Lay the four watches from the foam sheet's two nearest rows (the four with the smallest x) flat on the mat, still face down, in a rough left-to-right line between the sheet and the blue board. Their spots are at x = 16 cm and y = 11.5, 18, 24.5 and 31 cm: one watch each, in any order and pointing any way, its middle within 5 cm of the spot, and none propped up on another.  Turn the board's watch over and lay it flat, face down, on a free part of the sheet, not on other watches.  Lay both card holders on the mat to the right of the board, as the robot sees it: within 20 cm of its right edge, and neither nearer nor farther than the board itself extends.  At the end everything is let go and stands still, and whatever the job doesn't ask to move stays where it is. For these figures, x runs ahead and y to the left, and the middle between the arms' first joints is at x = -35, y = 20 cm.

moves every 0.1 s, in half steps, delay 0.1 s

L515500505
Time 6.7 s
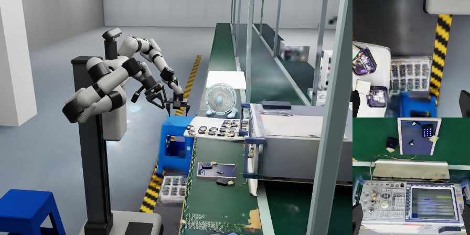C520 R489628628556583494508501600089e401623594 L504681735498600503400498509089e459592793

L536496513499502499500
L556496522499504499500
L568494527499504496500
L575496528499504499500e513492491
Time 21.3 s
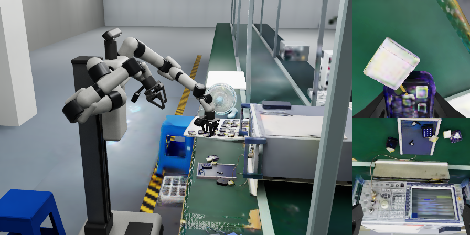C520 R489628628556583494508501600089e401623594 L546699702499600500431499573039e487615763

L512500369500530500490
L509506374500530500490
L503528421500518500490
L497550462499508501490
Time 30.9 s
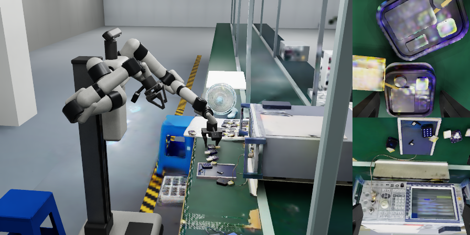C520 R489628628556583494508501600089e401623594 L549709695500600500401500489054e490626748

L491426517
L483414543503496500500
L460434589504494502500
L446458618503492500500
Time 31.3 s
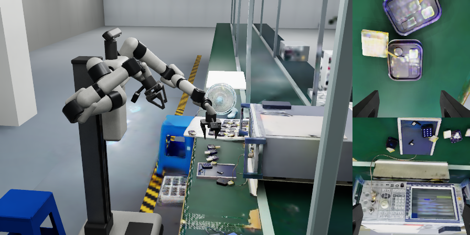C520 R489628628556583494508501600089e401623594 L546694699501600498401501489054e488620758

L434472638503490503500
L431480640504488504500
L430476633503490503500
L433472628503492500500
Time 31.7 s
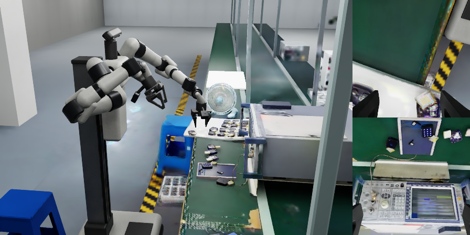C520 R489628628556583494508501600089e401623594 L533688723500600499401500485054e478613778

L447512604504492502500
L457556578503494503500
L469576534500498506500
L477570513498498507500
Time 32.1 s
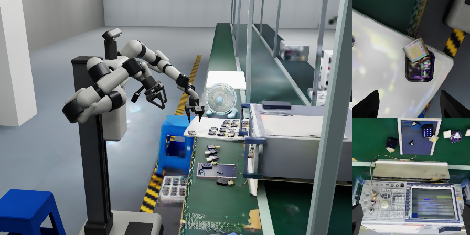C520 R489628628556583494508501600089e401623594 L526693738501600500402501481054e469610788

L491538505
L496514498
L499502496
hold
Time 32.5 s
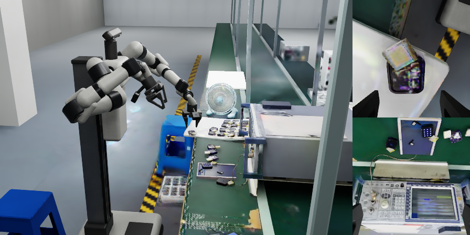C520 R489628628556583494508501600089e401623594 L524699739498600500402498480054e468613789

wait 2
L501510501500498500506
L504522502500498500506
L506532503
L500538500501498501500
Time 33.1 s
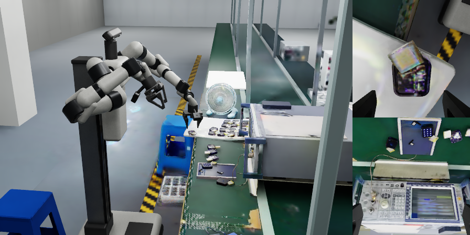C520 R489628628556583494508501600089e401623594 L526701739499600500402499480059e468615788

L499532499
L497526497
L497520500
L496516501
